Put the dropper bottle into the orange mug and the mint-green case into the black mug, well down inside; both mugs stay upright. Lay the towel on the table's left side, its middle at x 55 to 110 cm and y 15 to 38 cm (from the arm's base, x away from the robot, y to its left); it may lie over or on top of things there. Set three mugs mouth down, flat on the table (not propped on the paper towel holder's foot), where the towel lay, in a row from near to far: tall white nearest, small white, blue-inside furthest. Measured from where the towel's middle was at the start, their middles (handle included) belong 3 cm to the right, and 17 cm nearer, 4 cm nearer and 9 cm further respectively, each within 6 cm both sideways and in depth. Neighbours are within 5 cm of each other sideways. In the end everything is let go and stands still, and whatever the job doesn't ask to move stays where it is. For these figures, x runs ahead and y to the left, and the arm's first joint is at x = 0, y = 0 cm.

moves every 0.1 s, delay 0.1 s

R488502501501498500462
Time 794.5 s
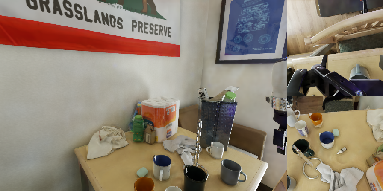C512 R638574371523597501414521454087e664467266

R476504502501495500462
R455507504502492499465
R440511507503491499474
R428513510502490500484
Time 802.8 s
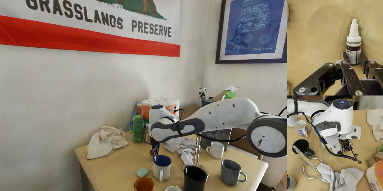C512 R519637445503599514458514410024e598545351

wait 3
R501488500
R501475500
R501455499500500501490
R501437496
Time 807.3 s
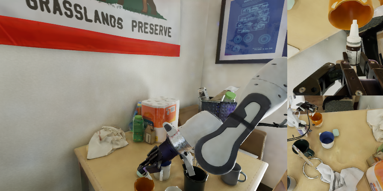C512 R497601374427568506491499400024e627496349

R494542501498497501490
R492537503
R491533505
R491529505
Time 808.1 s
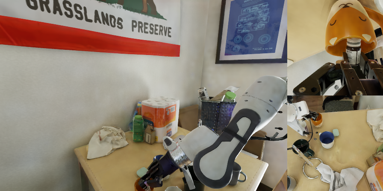C512 R498614373427568502494496400024e626506356

R493508505
R494508505
R494508505
R495508503
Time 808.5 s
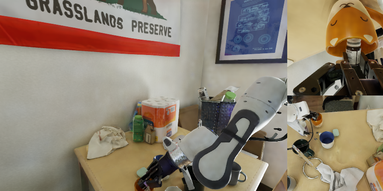C512 R497615373427568502494497400024e625507356

R496506502
R497504501
hold
hold
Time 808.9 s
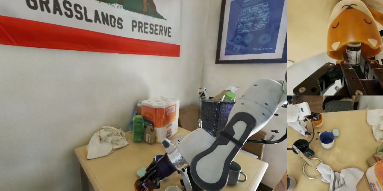C512 R496617374427568502494497400024e623509356

R501498500
R502498500
R502498499
R502499499
R502499499
R502499499
R502499499
R502499499
R502499499500500499514
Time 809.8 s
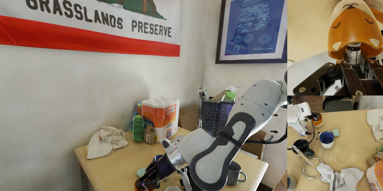C512 R495617374426568503494497400024e623509356

R502499499500500499505
R502499499500500499505
R502499499
R502499499
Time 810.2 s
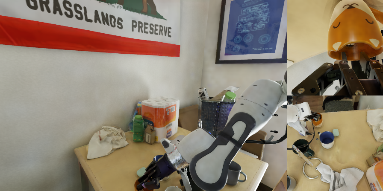C512 R495617374426568503494497400029e623509356

R502499499
hold
hold
hold
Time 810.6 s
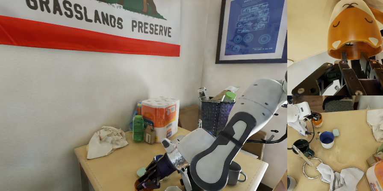C512 R496616374427568503494498400029e623508356

hold
hold
hold
hold
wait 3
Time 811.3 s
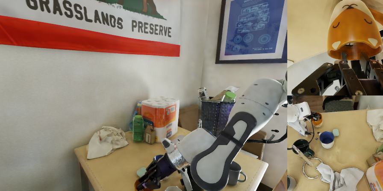C512 R496617374427568503494498400029e623508356

R499489501
R499477501
R499465504500497496500
R499457506501494492500
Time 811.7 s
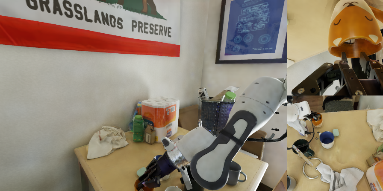C512 R496614374427569503494498400029e624506355

R499462512503490486500
R499469518505488482500
R496478522506486481539
R493485523507485481539
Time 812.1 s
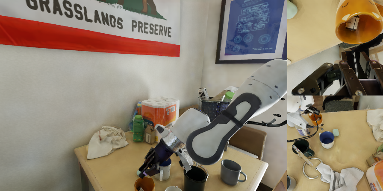C512 R497605377439579498503500400030e625497349

R491492525508484481536
R490499528510483481527
R490504530510482481518
R489508532511482481510
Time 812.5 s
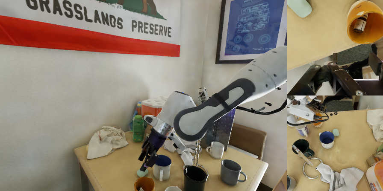C512 R497601383458591496517503402062e621493345

R489512533511482481500
R487517533510482481500
R486524533509482482500
R485529533509481482500
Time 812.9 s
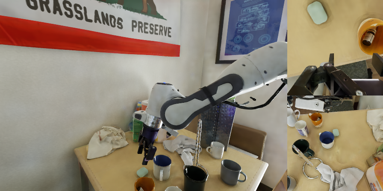C512 R497599390479598501533508406067e613496342

R486535534509481482500
R486539534510481482500
R487543534510482481500
R488546533511482481500
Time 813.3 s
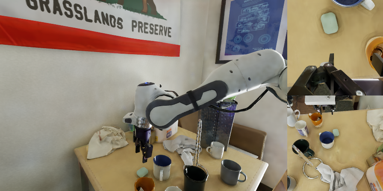C512 R497602397498600509550509414067e602505341

R489549532510483482500
R491552530510484484500
R494556528508487487500
R498558527506489489500
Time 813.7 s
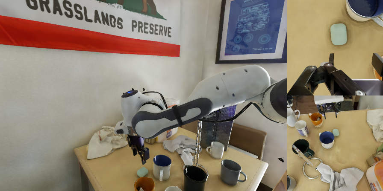C512 R495610403514597520563507423067e592519338

R499548522504492493500
R499537517502494496500
R500526512501496497500
R500520510500496498500
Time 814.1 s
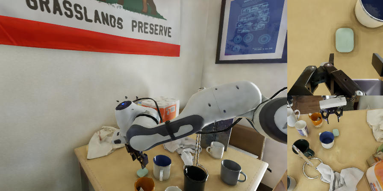C512 R495618407519595525567506426067e587529336

R501518508500496498500
R501520507500496498500
R501521505
R501519503
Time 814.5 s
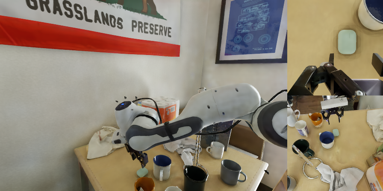C512 R495619408519595526569506428067e586532336

R500513501
R499505500
R499498500
R499495500
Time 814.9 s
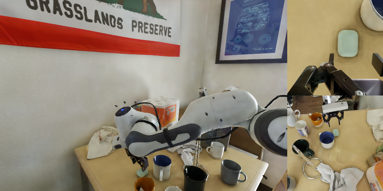C512 R495624409520594526570505429067e585536336

R500495499
R501497498
R502499497
R502499497
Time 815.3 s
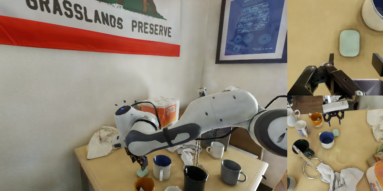C512 R495623409519594527570506429067e585536336

R502499497
R502499497
R502499497
R502499498
R502499499
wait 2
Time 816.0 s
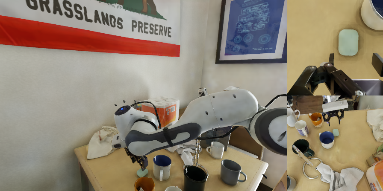C512 R495623409520594526571505429067e585535336

hold
hold
hold
R498501500
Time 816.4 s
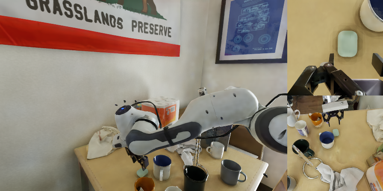C512 R495623409520594526570505429067e586535336

R498500499
R498500500
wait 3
R500510503501500500500
R502520506502499499500
R503529508
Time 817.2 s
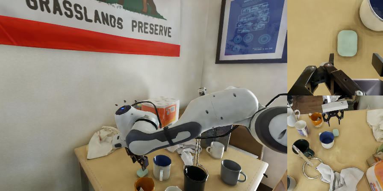C512 R495623409520595526570505429067e586535337

R505535512
R504535513
R503531514503499500500
R501524514503499500500
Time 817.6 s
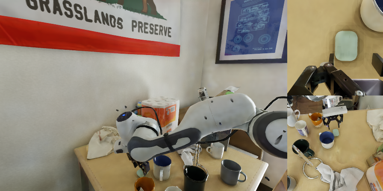C512 R497631409521594525570504429067e586538337

R500520514503499500500
R498513513503499500500
R497509511503499500500
R496506510503498500500
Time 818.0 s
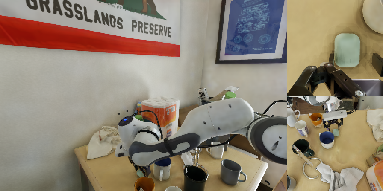C512 R499636411521595525570503428067e586542337

R496504509503498500500
R496504508503498500500
R497504507503498500500
R497504507503498500500
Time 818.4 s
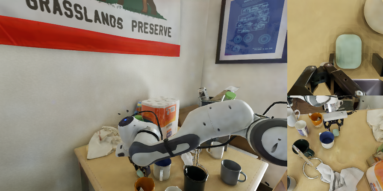C512 R498637411521594525569504428067e586543337

R497501506503498500500
R497498505
R498496504
R499496502
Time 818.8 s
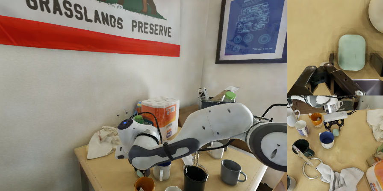C512 R498638413521594528571506430067e585545337

R500498501
hold
hold
R502501499
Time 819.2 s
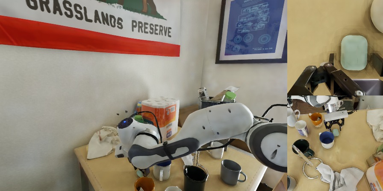C512 R497637413520594529571506430067e585545337

R502501499
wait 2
R501500499499500500460
R501500499499500500460
R501500499499500500460
R501500499499500500460
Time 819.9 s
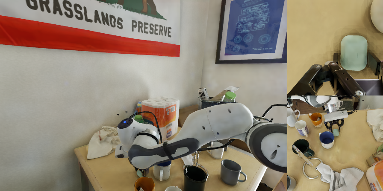C512 R497637413520594529571506430051e585545337

R501500499499500500460
R501500499499500500460
R501500499499500500460
R501500499499500500460
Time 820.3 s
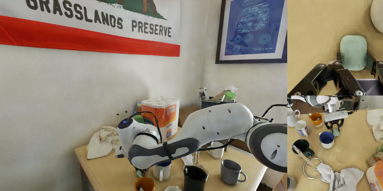C512 R497637413520594529571506430045e585545337

hold
hold
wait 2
R500500498
R500500497
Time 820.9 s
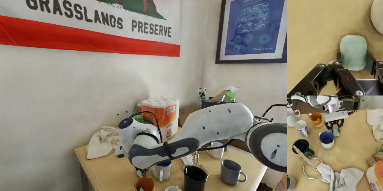C512 R498637413520594529571506430045e585545337

R500500497
R500500497
R500500497
R500500497
R500500497
R500500498
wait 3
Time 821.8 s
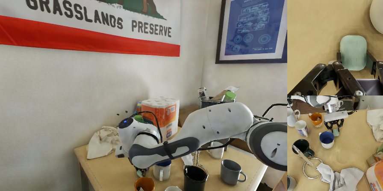C512 R498637413520594528571505430045e585544337

hold
R500487500
R500474500
R499453500
R499434500501501500490
R504422494500505501490
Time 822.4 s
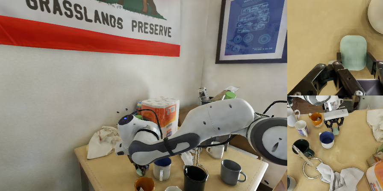C512 R497632412519594527571506430045e586540337

R509418487499507503490
R524426480498513505490
R538436476497517506490
R554449474496520507490
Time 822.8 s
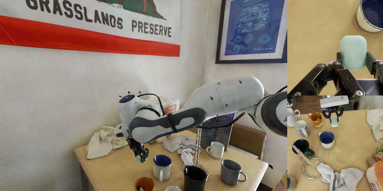C512 R497611408516596523565507425045e590523338

R563458474496521509490
R572469473497521510490
R580479470496521509490
R585491466495520508490
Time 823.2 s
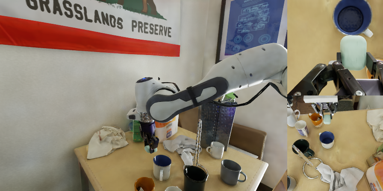C512 R509595404508599515547509412045e605499338

R586500463495519508490
R580502468496519509490
R573496477497518511490
R565492485498517512490
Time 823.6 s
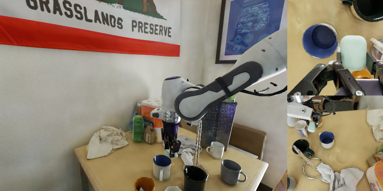C512 R532596394502600505529504404045e622482331

R559490491499515513490
R550494496499512514490
R542497499500509513490
R530502503500505512490
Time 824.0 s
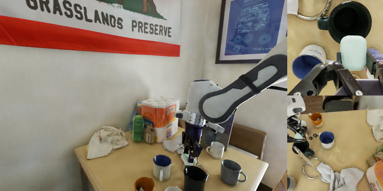C512 R552598389491600498511499401045e633473322

R520505506500503511490
R506507508501501509490
R497509511503499507490
R489503512504498505490
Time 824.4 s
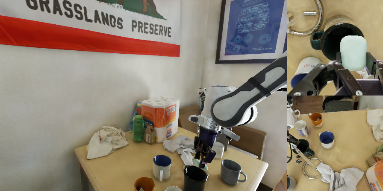C512 R562603387483599496505496400045e636470319

R484497512503498504490
R482494514503498504490
R481492515503498504490
R482492516503498504490
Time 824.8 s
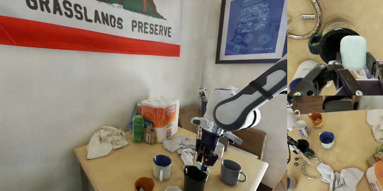C512 R563605387483598496505497400045e637470319

R482492516503498504490
R483493514502498503490
R487495511501498502490
R492499507
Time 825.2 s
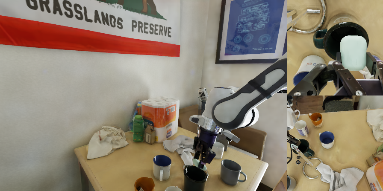C512 R560603389481598498507500400045e637471320

R496501503
hold
R501501498
R502500498
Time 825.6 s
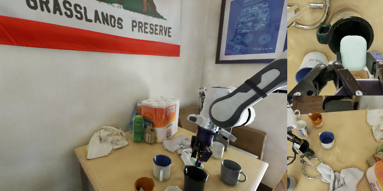C512 R558603391479598498507499400045e636472322

R503499499
R503499499
R504499500
R504499500
R504499500
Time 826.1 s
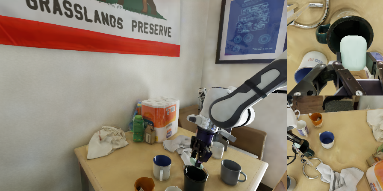C512 R558603391479598498508499400045e636472322

R504499499
R503509500500503500490
R503520500500506500490
R502531499500506500490
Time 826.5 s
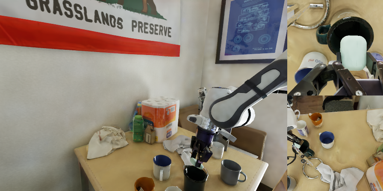C512 R559604391480598498507499400045e636472323

R499540499500505501490
R497543499500503501490
R496541501
R495536502
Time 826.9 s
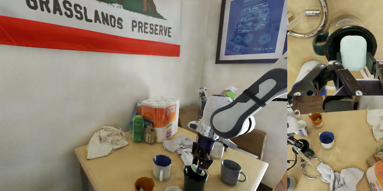C512 R560613390481598498505499400045e635475327

R494530502501502502490
R493524503501502502490
R494520503501502502490
R494514503
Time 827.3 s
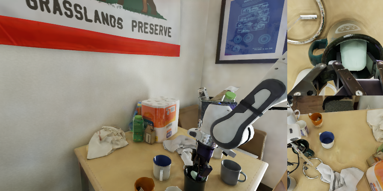C512 R560621390481598498505499400045e633478332

R494509503
R494506504
R494504504
R494504504
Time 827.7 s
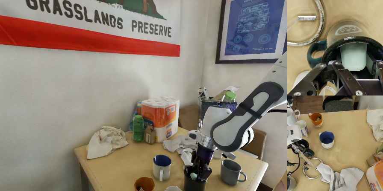C512 R560623390480598499504499400045e632479334

R495504503
R497504501
R498502501
hold
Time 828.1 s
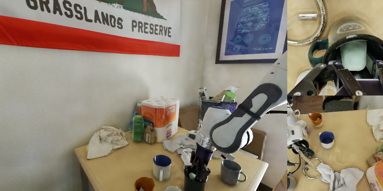C512 R559624390479598499503500400045e632480335

hold
hold
hold
hold
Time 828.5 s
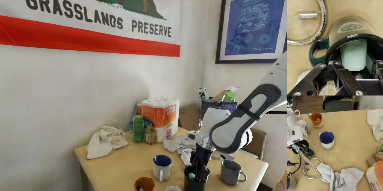C512 R559624391479598499503500400045e632481335

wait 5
R501499499500500500514
hold
hold
R501499499500500500496
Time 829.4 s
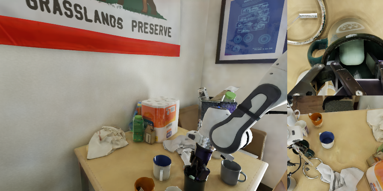C512 R559624391479598499503500400051e632481335

hold
hold
hold
hold
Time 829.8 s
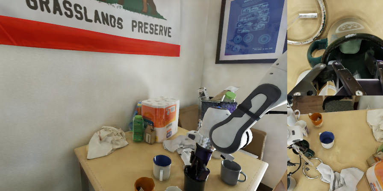C512 R559624391479598499503500400046e632480335

hold
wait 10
R500489500
R500477500
R500457500
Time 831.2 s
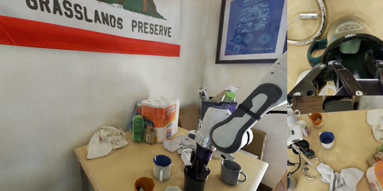C512 R559622391479598500503501400046e633479333

R501440498
R498428504503503495500
R495423510507505492500
R489430526509510488507
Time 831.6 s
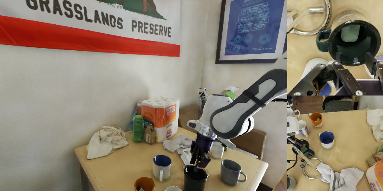C512 R558608393480598502501502400046e635474326

R485440539511514485507
R484458558510517483505
R484474571508519483500
R486492582506520485500
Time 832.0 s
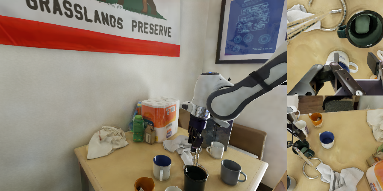C512 R556587402496599516489515402053e634471318

R486506589504521486500
R489520592503522487500
R491528593502522488500
R495535591503522488500
